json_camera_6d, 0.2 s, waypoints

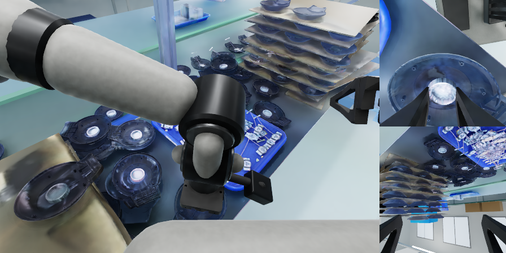R 301 -43 329, -5 -11 99, -100 0 -5, 89. L 24 150 380, -1 70 71, -19 70 -69, 29. Base. Camera 466, 0 -70 -72
{"right": {"position": [0.301, -0.043, 0.329], "rotation": [-0.009, 0.994, 0.112, -0.999, -0.003, -0.051], "gripper": 0.089}, "left": {"position": [0.024, 0.150, 0.380], "rotation": [0.982, 0.142, -0.123, -0.187, 0.698, -0.691], "gripper": 0.029}, "base": [0.000, 0.000, 0.000]}

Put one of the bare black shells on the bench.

{"right": {"position": [0.301, -0.043, 0.329], "rotation": [-0.009, 0.994, 0.112, -0.999, -0.003, -0.051], "gripper": 0.089}, "left": {"position": [0.021, 0.164, 0.400], "rotation": [0.983, 0.144, -0.113, -0.183, 0.706, -0.685], "gripper": 0.022}, "base": [0.000, 0.000, 0.000]}
